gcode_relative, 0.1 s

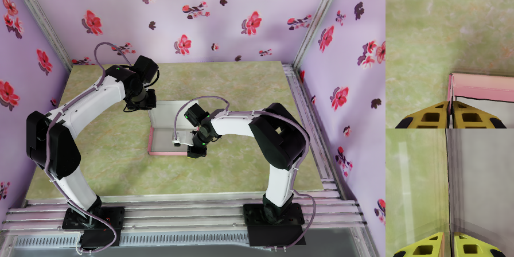R 238 -24 24, -2 40 -91, 100 -5 -5, 6. L 361 135 176, 40 1 -92, 3 -100 0, 3. Camera -181 -34 848, 54 0 -84, -2 -100 -1

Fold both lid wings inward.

T1 G91 G1 X0.1 Y-0.3 Z-0.1 A0.0 B0.0 C0.0 S6.8
T2 G91 G1 X0.0 Y0.0 Z0.0 A0.0 B0.0 C0.0 S2.0
